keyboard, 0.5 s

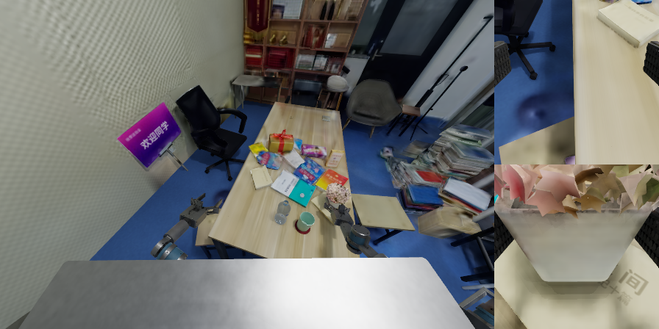R 537 860 511, 25 42 87, 96 0 -27, 73. L -180 737 456, 31 46 83, 94 0 -35, 92. Base. Camera 947, 0 72 69, 100 0 0

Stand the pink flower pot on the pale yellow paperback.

R> d7 f14 s1 e1 x7
